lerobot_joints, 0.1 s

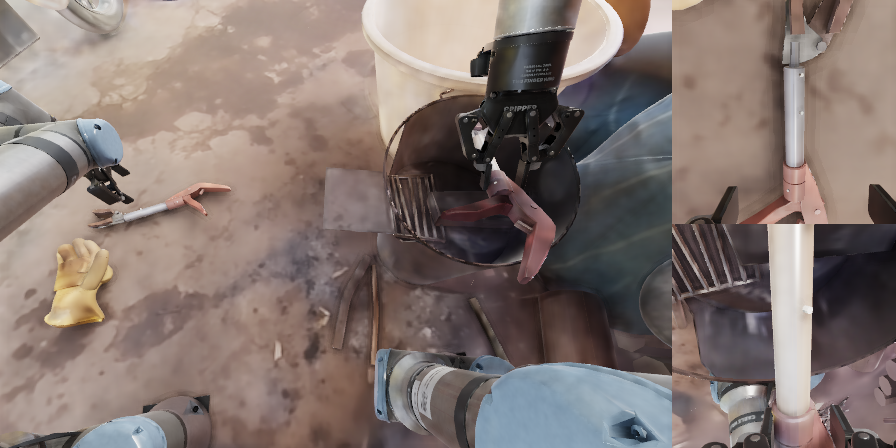R joints 77 -95 75 -35 -100 9, 274 -284 447, -58 -5 -81, -25 -94 24, 42. L joints 94 -75 103 -121 -102 -101, 559 421 125, 6 -21 -98, 97 25 0, 88. Camera 77 0 752, 45 -12 -88, -15 -99 6
{"right_j1.pos": 76.8, "right_j2.pos": -95.1, "right_j3.pos": 74.5, "right_j4.pos": -34.8, "right_j5.pos": -100.5, "right_j6.pos": 9.2, "right_grip.pos": 48, "left_j1.pos": 93.9, "left_j2.pos": -75.0, "left_j3.pos": 103.5, "left_j4.pos": -121.0, "left_j5.pos": -102.0, "left_j6.pos": -101.4, "left_grip.pos": 100}

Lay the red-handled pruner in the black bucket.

{"right_j1.pos": 73.0, "right_j2.pos": -96.2, "right_j3.pos": 82.1, "right_j4.pos": -39.2, "right_j5.pos": -102.6, "right_j6.pos": 6.8, "right_grip.pos": 2, "left_j1.pos": 93.9, "left_j2.pos": -75.0, "left_j3.pos": 103.5, "left_j4.pos": -121.0, "left_j5.pos": -102.0, "left_j6.pos": -101.4, "left_grip.pos": 100}
